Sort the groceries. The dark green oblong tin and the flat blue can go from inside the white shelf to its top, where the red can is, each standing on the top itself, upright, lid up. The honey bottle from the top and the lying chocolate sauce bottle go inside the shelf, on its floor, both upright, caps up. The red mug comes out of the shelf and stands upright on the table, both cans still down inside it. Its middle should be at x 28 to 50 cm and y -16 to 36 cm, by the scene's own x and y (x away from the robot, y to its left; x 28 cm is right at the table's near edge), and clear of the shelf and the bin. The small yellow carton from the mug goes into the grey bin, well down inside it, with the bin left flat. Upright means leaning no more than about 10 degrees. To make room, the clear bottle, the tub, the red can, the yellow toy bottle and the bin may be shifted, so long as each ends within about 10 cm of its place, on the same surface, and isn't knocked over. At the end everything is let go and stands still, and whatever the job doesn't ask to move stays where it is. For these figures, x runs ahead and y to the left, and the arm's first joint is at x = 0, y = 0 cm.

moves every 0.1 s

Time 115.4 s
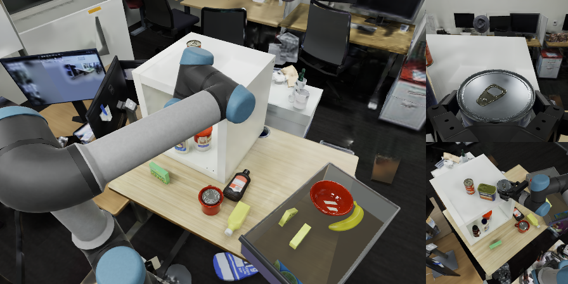C545 R511636451539531587591500459085

R493492483496499502500
R494483482491498506500
R494474483486497508500
R496469485483497510500
R497467487482497511500
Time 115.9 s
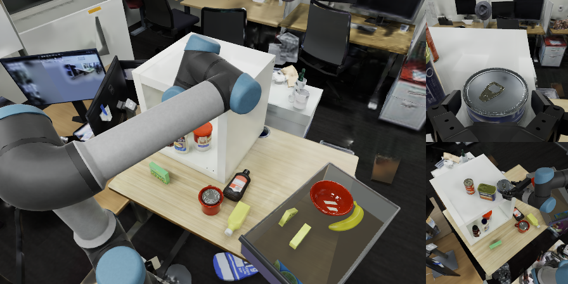C545 R510633447535540584592501461085

R498474490486497508500
R499482493491498505500
R500489496495499503500
R500493497
R501495499
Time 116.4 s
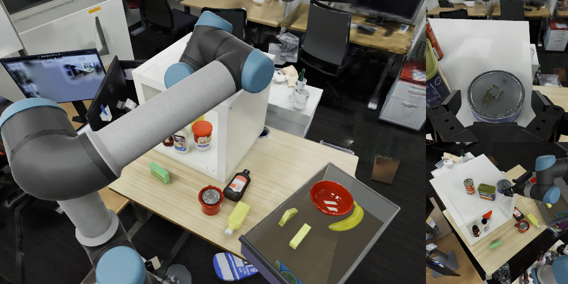C545 R509627445530553580593503463085

R501496499
R501497499
R501498500
hold
hold
